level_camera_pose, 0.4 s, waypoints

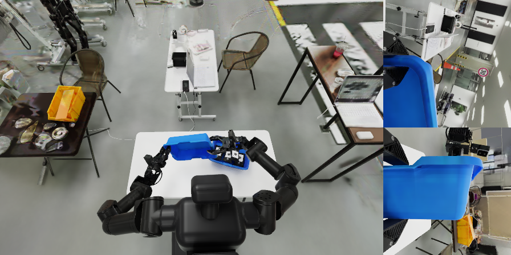R 75 1188 625, -95 31 9, 11 3 99, 80. L -193 1216 641, 37 10 92, 90 -30 -32, 16. Camera 1540, -2 84 54, 100 2 0
R519797406405531509511503599080 L452804410537510592590470468016

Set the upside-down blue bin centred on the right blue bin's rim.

R521785403406530517510477597039 L454793409539497592589477461010
